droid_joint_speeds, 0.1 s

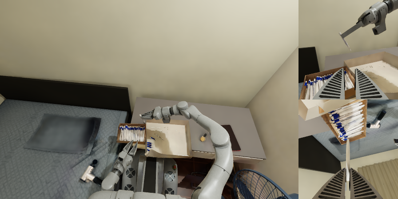R joints 18 -34 -124 -76 -86 7 -47, 589 95 271, 4 87 -49, -97 16 20, 8. L joints 144 -15 -2 -155 15 16 -35, 399 136 202, 92 -31 -25, -33 -94 -2, 27. Camera -45 3 1295, 62 4 -78, 9 -100 1

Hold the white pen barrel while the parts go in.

[0.00, 0.00, 0.00, 0.00, 0.00, 0.00, 0.00, 0.97, -0.57, 0.50, 0.05, 0.67, -0.83, -0.04, -0.11, 0.77]
